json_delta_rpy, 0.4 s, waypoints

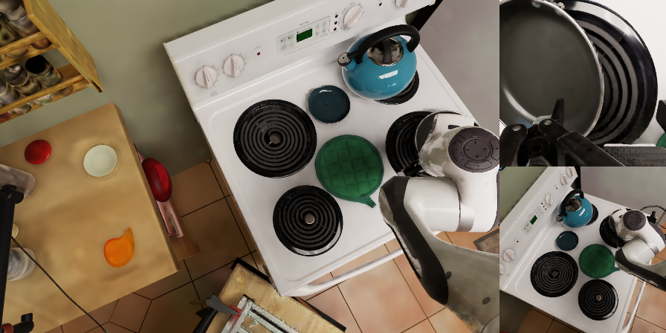R 633 31 73, 36 -19 -91, -80 44 -40, 88. Camera 217 317 791, 22 14 -97, 52 -85 0

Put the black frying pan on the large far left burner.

{"arm": {"position": {"x": 5.2, "y": -4.6, "z": 2.6}, "rotation": {"roll": -0.6, "pitch": -0.7, "yaw": 0.3}}}
